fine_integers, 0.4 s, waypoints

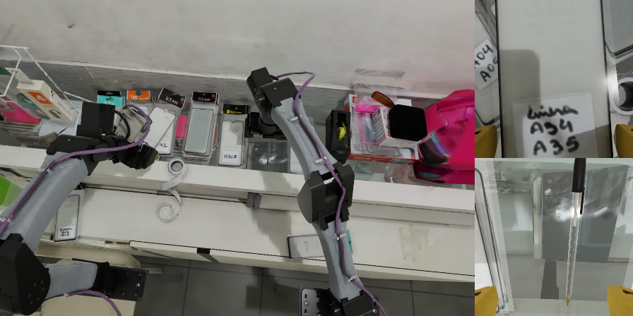R 444 -79 65, 5 1 -100, 4 -100 -1, 70. L 352 263 118, 44 -21 -87, -42 -91 1, 75. Camera 54 -26 879, 36 2 -93, 10 -99 1
44418,-7899,6482,-31292,-587,-788,7004,35176,26322,11754,28651,-6272,7372,7454

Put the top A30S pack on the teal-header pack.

40979,-510,10116,-31174,-938,-3785,9257,35176,26322,11757,28648,-6273,7388,6813
